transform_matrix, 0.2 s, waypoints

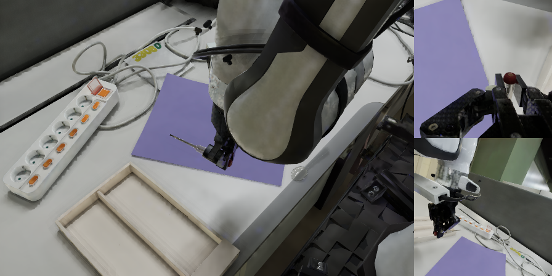R 344 59 103, 8 1 -100, -19 98 0, 18. Camera 114 350 608, 44 -46 -77, -73 -69 0
matrix: -0.979 -0.188 0.083 0.344 -0.188 0.982 0.015 0.059 -0.085 -0.001 -0.996 0.103; gripper: 0.018

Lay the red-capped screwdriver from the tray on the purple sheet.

matrix: -0.973 -0.196 0.126 0.366 -0.194 0.981 0.023 0.025 -0.128 -0.002 -0.992 0.088; gripper: 0.000
